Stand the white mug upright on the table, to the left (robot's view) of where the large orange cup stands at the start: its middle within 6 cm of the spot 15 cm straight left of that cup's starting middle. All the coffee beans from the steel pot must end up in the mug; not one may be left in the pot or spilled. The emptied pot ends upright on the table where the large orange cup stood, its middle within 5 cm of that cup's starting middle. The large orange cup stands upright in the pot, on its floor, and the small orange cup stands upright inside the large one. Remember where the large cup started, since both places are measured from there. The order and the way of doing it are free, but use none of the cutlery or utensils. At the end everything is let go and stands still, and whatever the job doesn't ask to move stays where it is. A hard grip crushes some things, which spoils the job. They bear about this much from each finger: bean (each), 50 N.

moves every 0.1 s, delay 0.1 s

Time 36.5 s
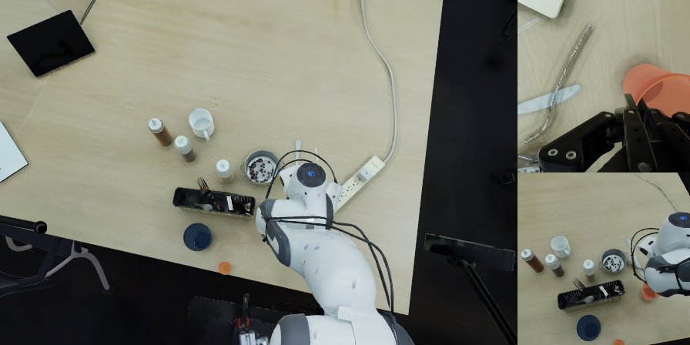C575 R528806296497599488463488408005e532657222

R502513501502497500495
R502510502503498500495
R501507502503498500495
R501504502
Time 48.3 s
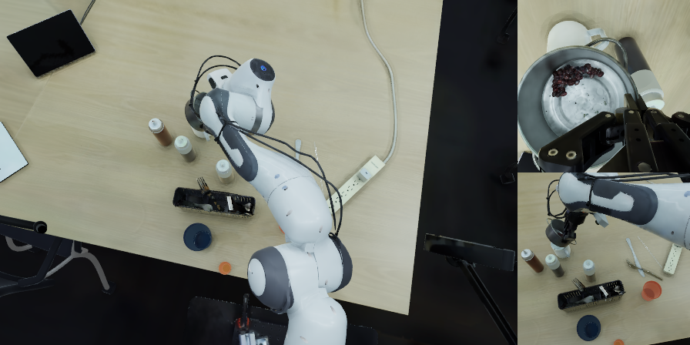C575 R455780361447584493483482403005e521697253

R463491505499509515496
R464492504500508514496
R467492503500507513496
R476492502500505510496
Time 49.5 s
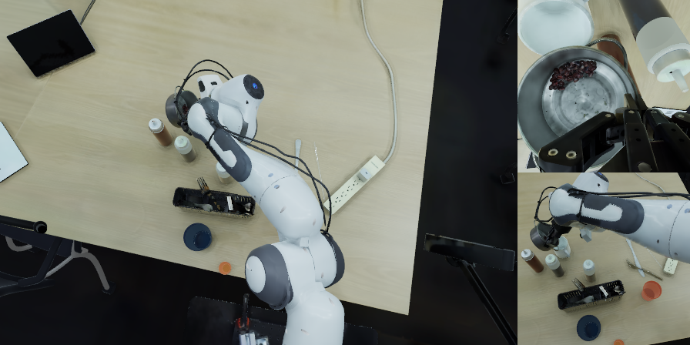C575 R438783364434575502472478407005e520701254

R489490506501502505496
R491489506500501505496
R493489505500501505496
R494488505500500505496
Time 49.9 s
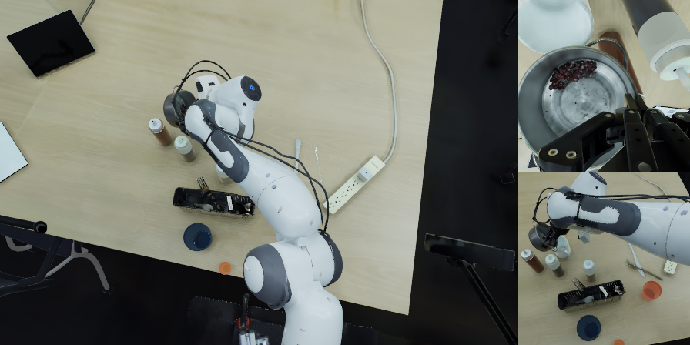C575 R436783365433574503471478407005e519702254

R494488504500500505496
R494490503501500504496
R496493501501499503496
R497497499
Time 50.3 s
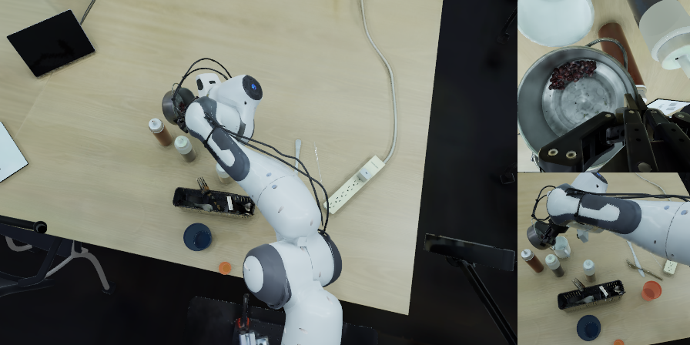C575 R435781366431572504470477408005e519702254

hold
hold
hold
hold
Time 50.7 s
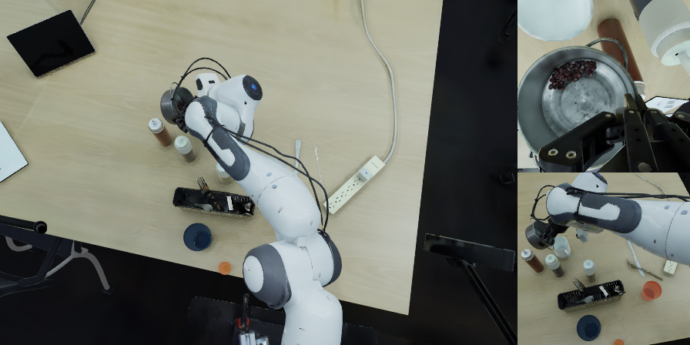C575 R434781366430571504471477407005e519702254

hold
hold
hold
hold
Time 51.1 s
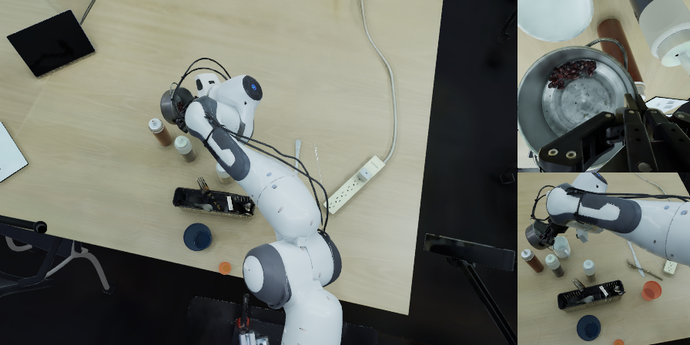C575 R434781366430571504471478407005e519703254

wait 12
R503501499500500504496
R505501499501500509496
R509503498502500516496
R513507497502500521496
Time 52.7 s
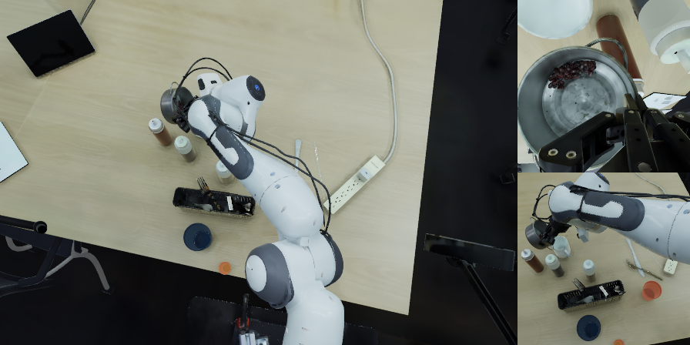C575 R435780366427568504473476407005e521703254

R515510497503501524496
R515511498504501526496
R511508498504501525496
R508505498504501523496
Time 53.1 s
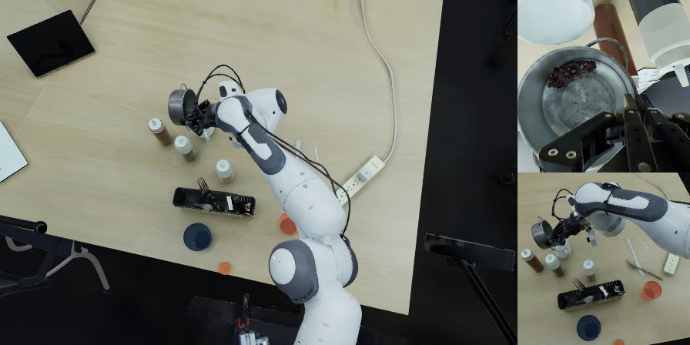C575 R440781365413549505479473406005e531709255

R505502497503501520496
R503500497502500517496
R502499497502500515496
R502499498502500514496
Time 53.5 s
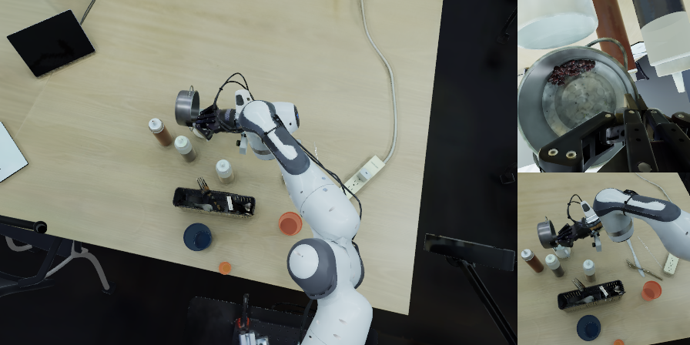C575 R443782365405531507484471405005e539718254

R502499500502500513496
R503500501502500513496
R504501501502500513496
R504502501502501513496
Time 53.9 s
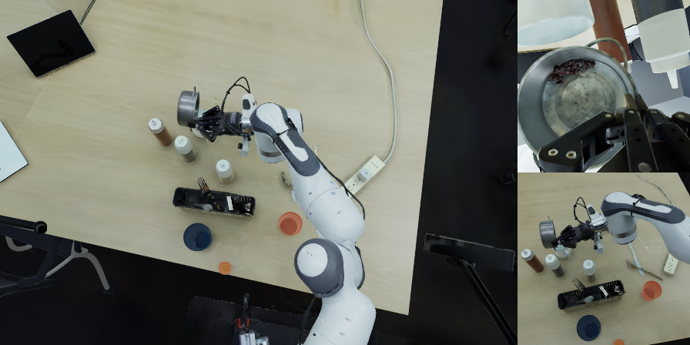C575 R445782364402519507488471405005e542723254

R504503501502501513496
R504503500502501513496e494520500
R504503500502500513496e491519501
R504504500502500512496
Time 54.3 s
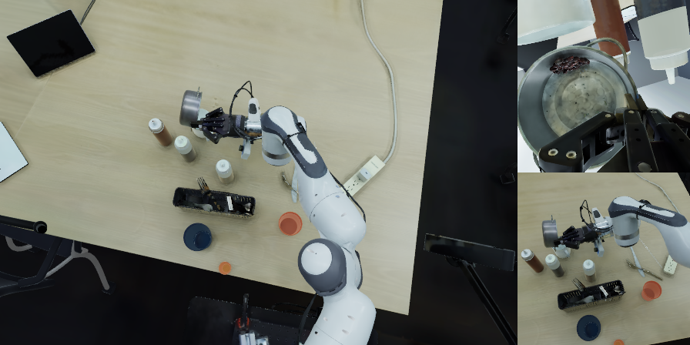C575 R447781364400505508491472404005e543729253

R504507501502499510496
R502508501501499510496
R501509501501500510496
R500510502501500511496
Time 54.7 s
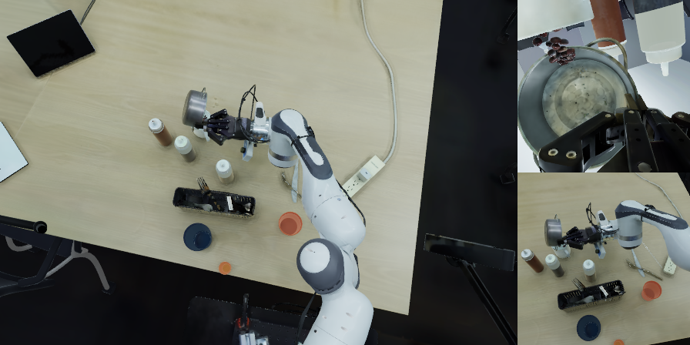C575 R450781363400493507495473404005e542734253

R497509502501500508496e479518503
R495508502500500505496e481511503
R493509502
R492507501
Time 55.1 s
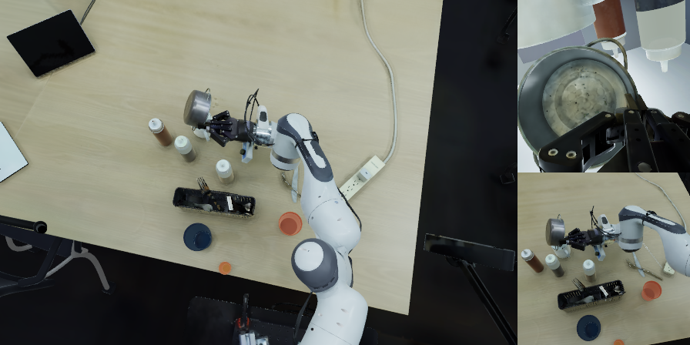C575 R452781363402483508497473404005e540739253

R493506500
R494508499
R495508499
R496505499
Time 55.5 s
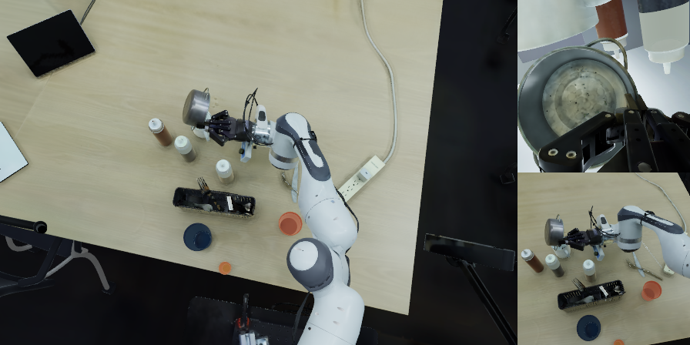C575 R451782364402484508497473404005e538740253

R498503500
hold
hold
hold
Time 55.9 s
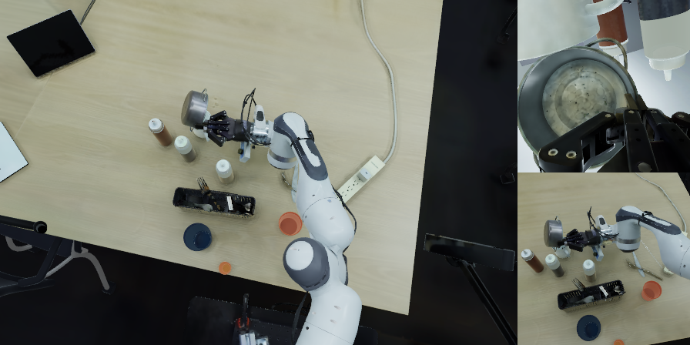C575 R450783364401485507497474404005e536740253

hold
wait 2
R500497499499501495496
R501494498499501491496
R502490497497502483496
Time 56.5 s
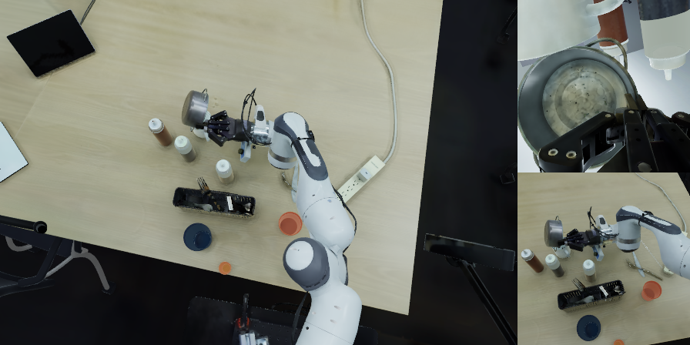C575 R450783364401486508497473404005e537739253

R503487494496502477496
R506487489496501472496
R508490484495501470496e520412494
R510495480495500468496e512413491
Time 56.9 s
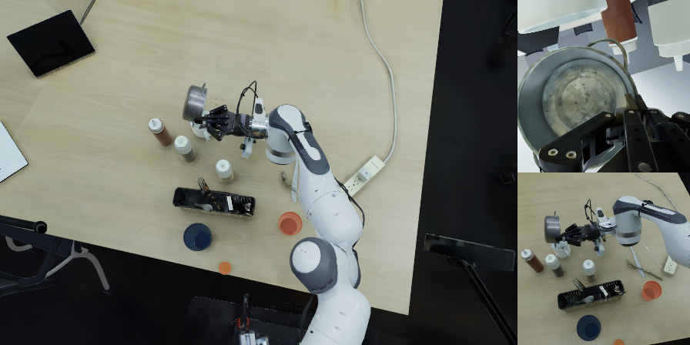C575 R450779367401501511489472405005e540727254

R512499478494501467496
R513501478494502467496
R513503478494502467496
R513506479494502466496
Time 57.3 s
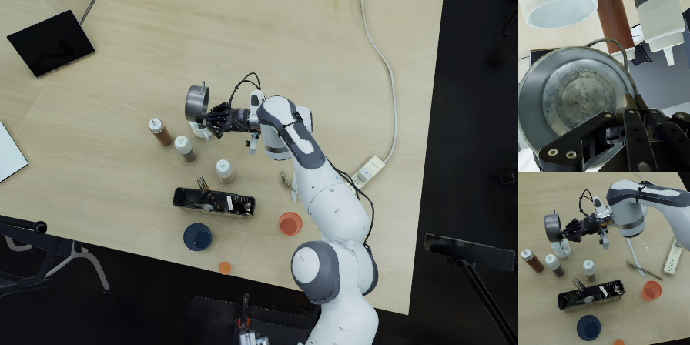C575 R452775365404527512480471406005e541708252

R513507480494502466496
R514508481494502467496
R515507482495503467496
R516508483495503467496
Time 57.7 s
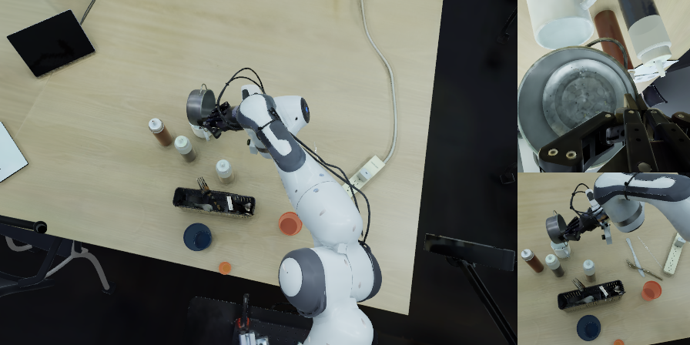C575 R454775362416553510471471409005e535693249

R517509483495503468496
R518510484495503468496
R518511485495504469496
R518512486495504469496
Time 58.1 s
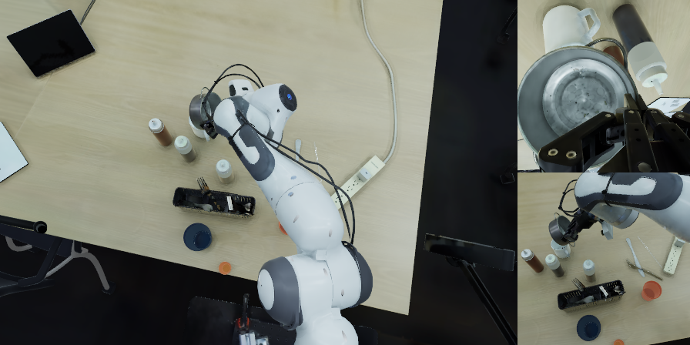C575 R457776360434575508461475411005e526684247

R518513486494503470496
R518514485493503471495
R519514487493503472496
R519515490493503472496
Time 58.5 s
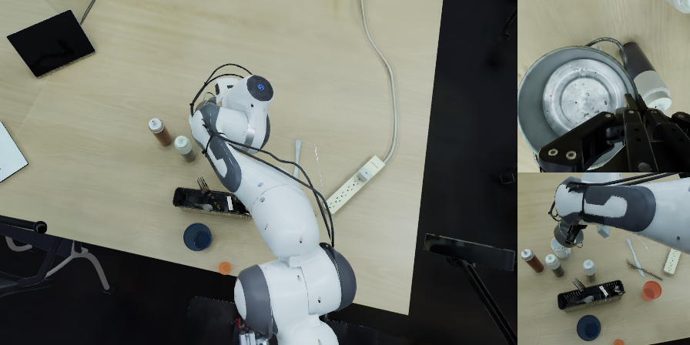C575 R461779357457590504451481415005e516680245

R519517491493503472496
R518520493493503472496
R517523495493504473496
R517529497492504473496
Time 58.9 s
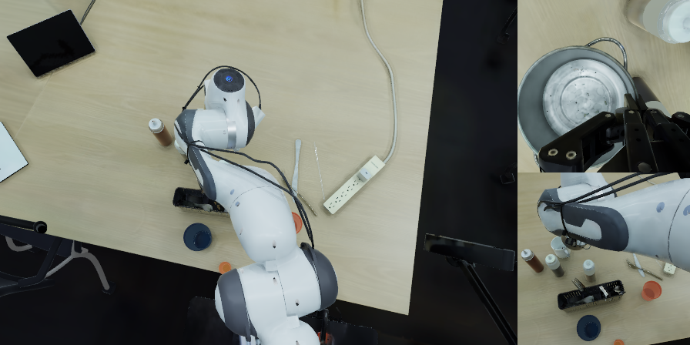C575 R466781352486599497443489418005e507682244

R517535498492505474496
R516545499492506474496
R516552499492506474496
R513558500494506479496
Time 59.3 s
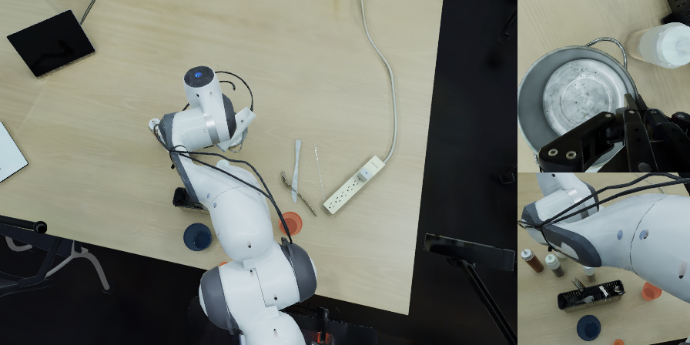C575 R469787349507599488437495423005e500688247

R509558502496505484496
R508554504498505489496
R509545504499504491496
R510531506500502494496
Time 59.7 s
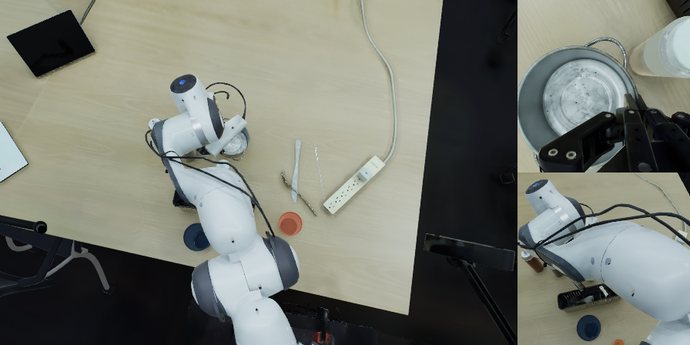C575 R470802347520596481431500428005e494703250

R509525506500501495496
R508522505500500496496
R508522504500499496496
R508524503501499496496
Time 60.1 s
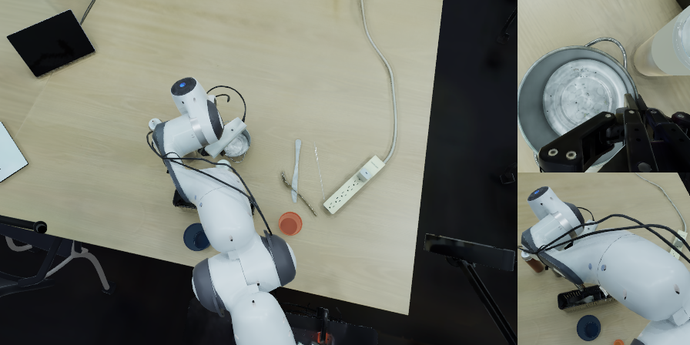C575 R470806347521596480430500429005e493709251

R508523503501499497496
R508523503501499497496
R508522504501499497496
R508522505501499497496
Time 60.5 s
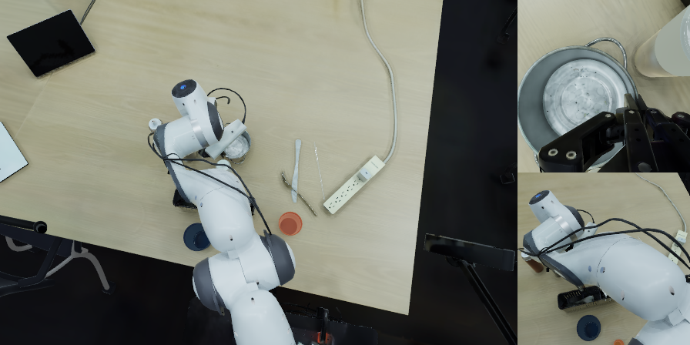C575 R470809347521596479430500429005e493711252

R508520505501499497496
R508518504501499497496
R508515503501499497496
R508513503501499497496
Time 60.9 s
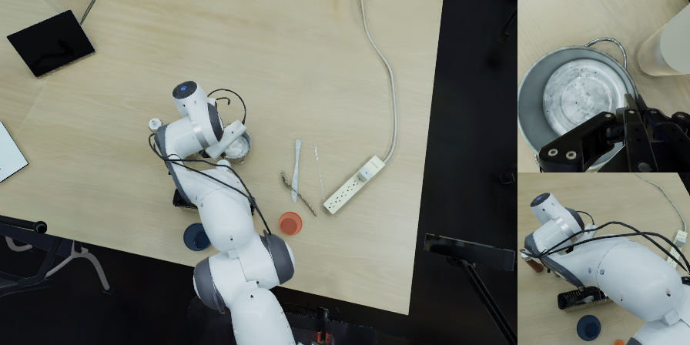C575 R470812347521596479430500429005e493714252

R508512503501499497496
R508512502501499497496
R507511502
R504509502
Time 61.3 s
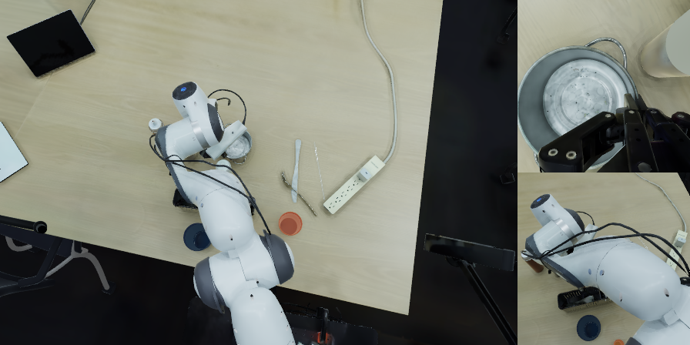C575 R471813348523595480430502429005e493715252

R502505503
R500502502
R499502501
hold
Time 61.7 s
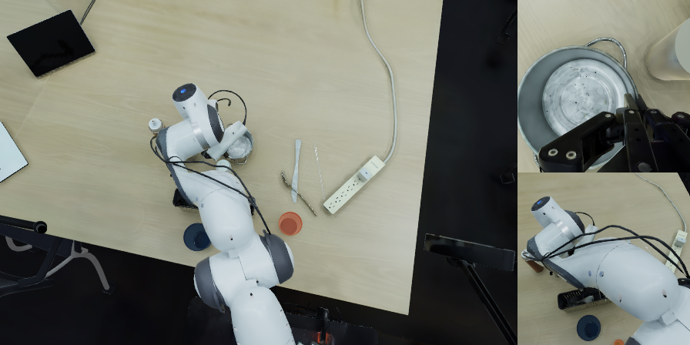C575 R472814348525595480430503428005e493716252

hold
hold
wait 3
R499501499500500501539
R499501499500500501539
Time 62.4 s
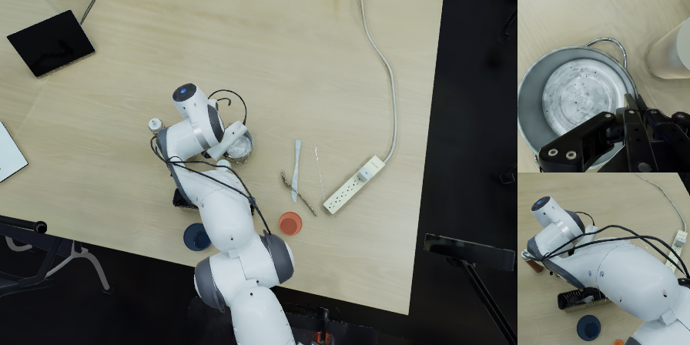C575 R472815348524595481430503428006e493716252

R500501498500500501536
R501499498499499500526
R499487499499499499517
R497477502499499499507
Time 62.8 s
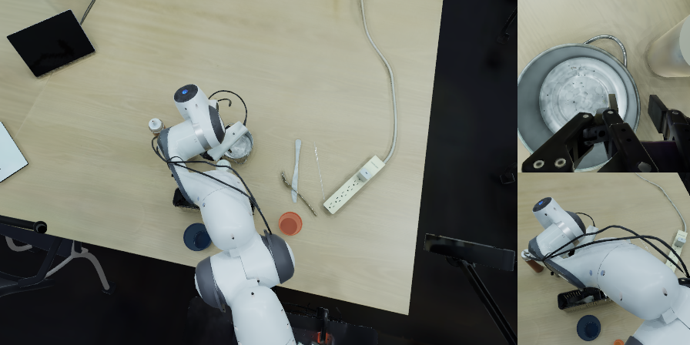C575 R472816349523595481430503429041e493716253

R499462506500500500500
R503450510500500501500
R521446508501501503500
R539446506501501505500
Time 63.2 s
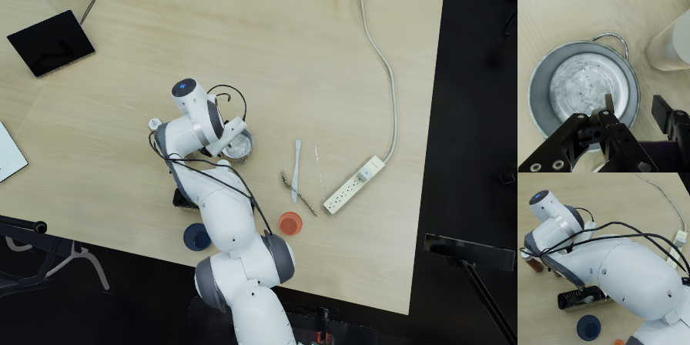C575 R471808352522596483430504429044e494714252

R548456493500502506500
R550466481500502507500
R543475470499502507500
R535481458499501507500
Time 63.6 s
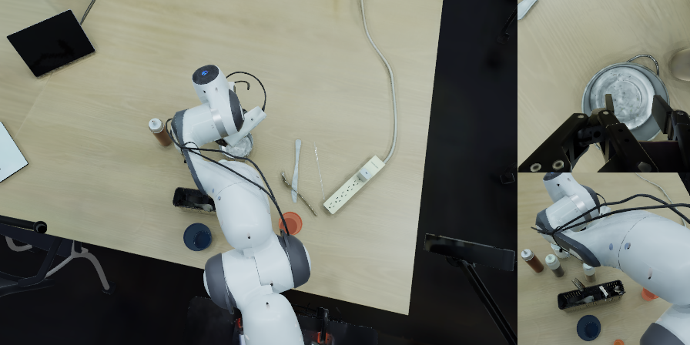C575 R485797356518597486428504431044e501701252

R531484451499501507500
R528485447500501507500
R528486444500501507500
R528486441500502507500
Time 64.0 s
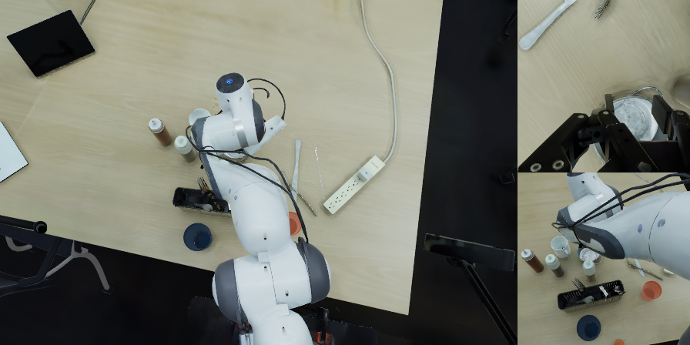C575 R496795348513598487427501432044e507685247

R526487442501502507500
R525488442501502507500
R525489442501502507500
R524489443501502507500
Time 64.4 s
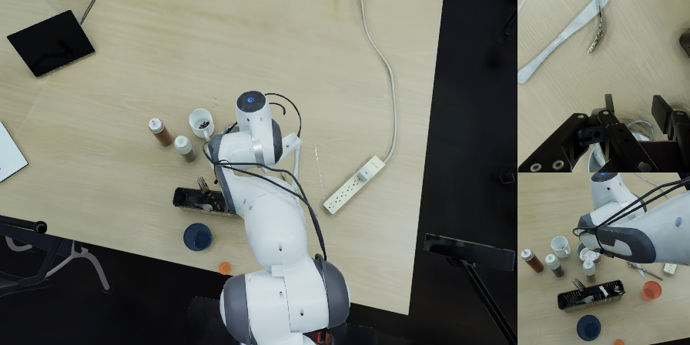C575 R504794336508599488426498433044e512672239

R524489444502502507500
R525489445502502507500
R524489447502502507500
R525489448502502506500
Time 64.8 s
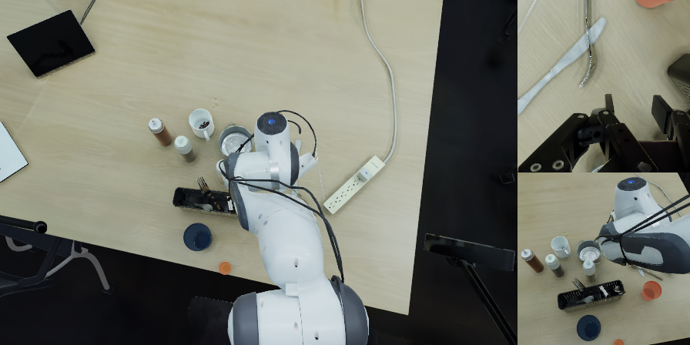C575 R513794321503599489424495435044e517662229

R526489449502502506500
R526490452503502506500
R527489455503502506500
R526489460503502505500
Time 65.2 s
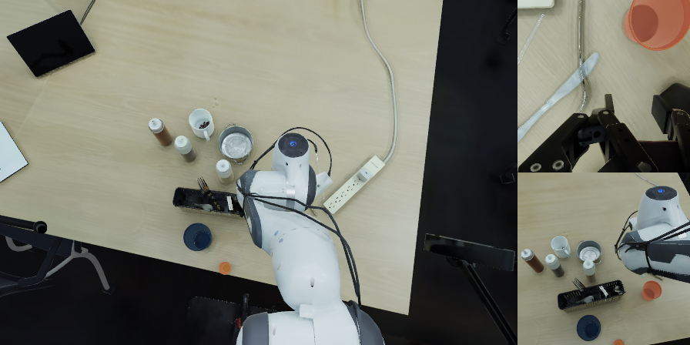C575 R520793311499600490424493436044e520657222

R523489465502501505500
R519490471502501504500
R513491478502501504500
R511491482502501503500
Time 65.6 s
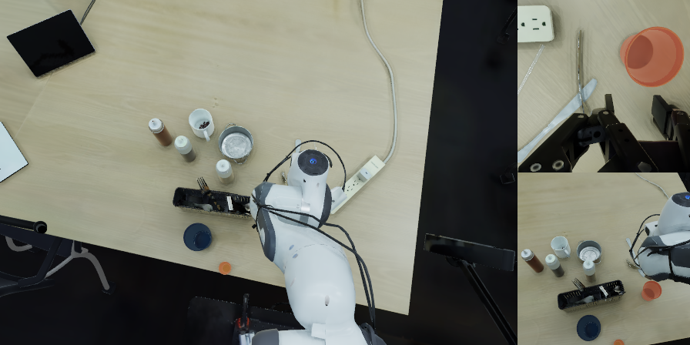C575 R528793301496600491424491436044e523653216

R510492485502501503500
R509492487502501503500
R509492489502501503500
R510492489501501502500
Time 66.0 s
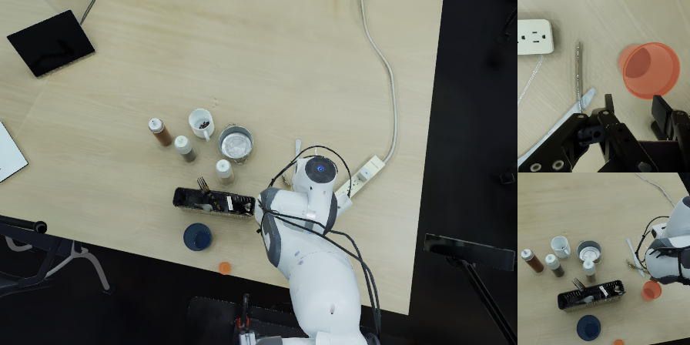C575 R530792298495600492424491436044e524651214

R510492490
R510492490502501502500
R508493491502501502500
R506493493502501502500
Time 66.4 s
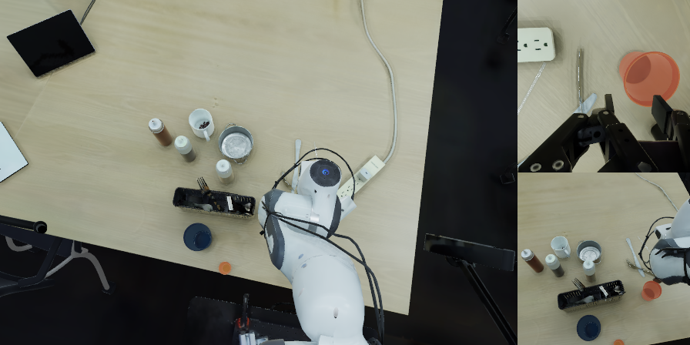C575 R532792297495600492424491436044e524651213

R503493494
R502493496
R502493496
R502493497
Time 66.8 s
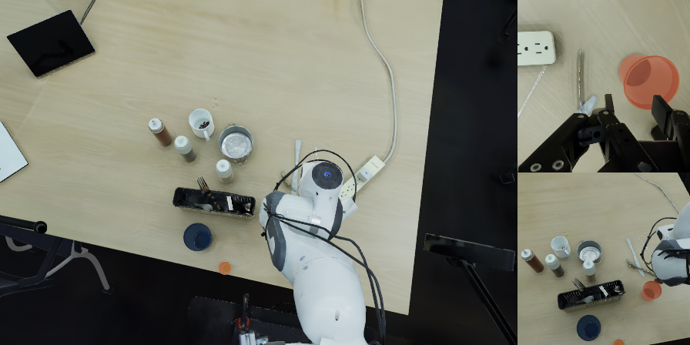C575 R533792296495600492424491436044e524650212

R502493497
R502495498
R500497498
hold
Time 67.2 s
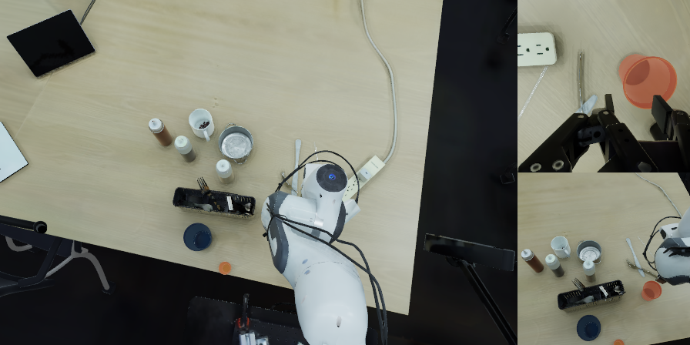C575 R534790295493600494423491437044e524649210

hold
R499502501
R499501501
R499501502
R499501502
R499501502
R500501501
R500501501
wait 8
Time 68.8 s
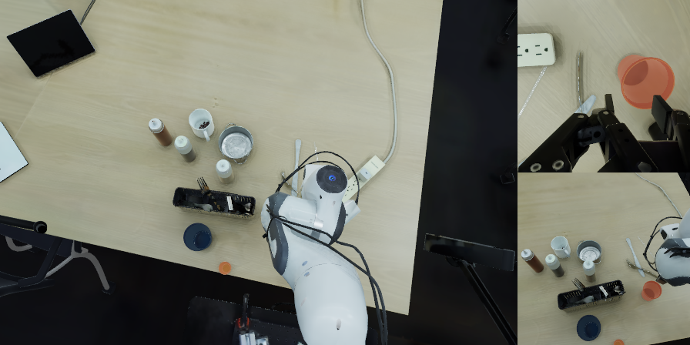C575 R533790295493600494423491437044e524649210

R499512501
R499522501
R498531503
R498535503
R498529503
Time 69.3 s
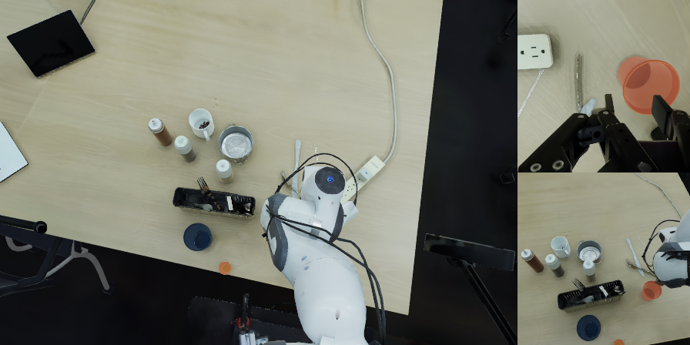C575 R533795294493600493423490437044e524651213

R498524503
R498519504
R497515503
R497511503
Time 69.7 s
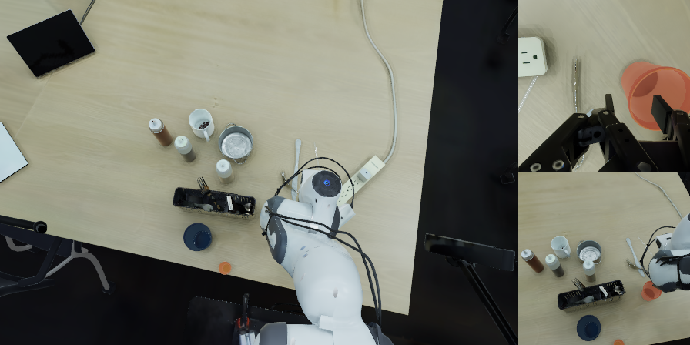C575 R533803294494600493423490437044e525654218

R497510503
R497509502
R496509502
R496510502
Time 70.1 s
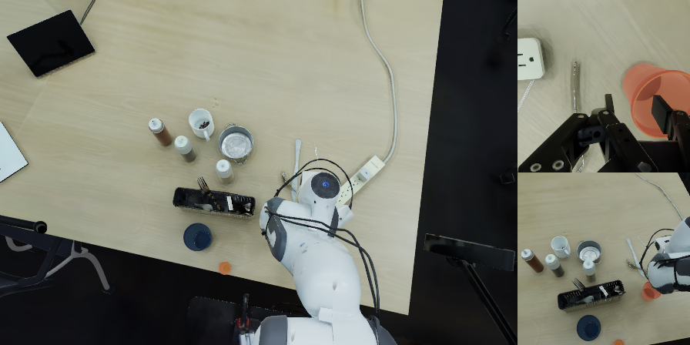C575 R533807294494600493423490437044e525656221

R496510501
R496507502
R497504502
R497501502
